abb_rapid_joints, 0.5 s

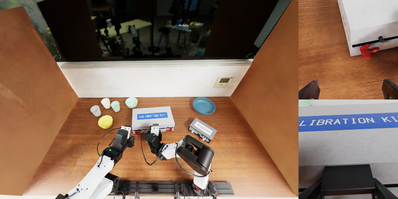R joints 52 106 40 36 46 23, 348 7 91, 93 4 -35, 4 -100 -2, 45. L joints -19 52 27 -16 -9 -7, 276 182 122, 73 -9 -68, -13 -99 -1, 65. Camera -75 20 878, 68 2 -74, 1 -100 -2
T_ROB_R: MoveAbsJ [52.4,105.7,40.2,36.0,46.3,23.0], vmax, fine, tool0;
T_ROB_R: g_MoveTo 44.7;
T_ROB_L: MoveAbsJ [-19.1,52.4,26.6,-16.2,-9.1,-7.2], vmax, fine, tool0;
T_ROB_L: g_MoveTo 65.4;

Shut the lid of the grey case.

T_ROB_R: MoveAbsJ [52.5,109.9,37.5,39.6,43.7,21.2], vmax, fine, tool0;
T_ROB_R: g_MoveTo 39.4;
T_ROB_L: g_MoveTo 64.5;
